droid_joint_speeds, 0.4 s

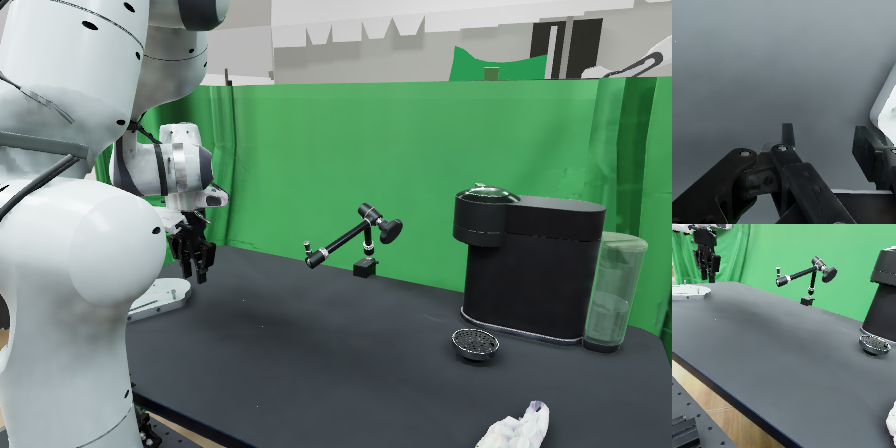R joints 9 23 28 -127 -20 148 52, 438 346 107, 2 2 -100, 1 100 2, 42. Camera -171 -431 505, 81 51 -28, 54 -84 0

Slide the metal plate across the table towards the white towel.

[0.17, 0.16, -0.02, 0.25, -0.04, -0.11, 0.13, 0.50]
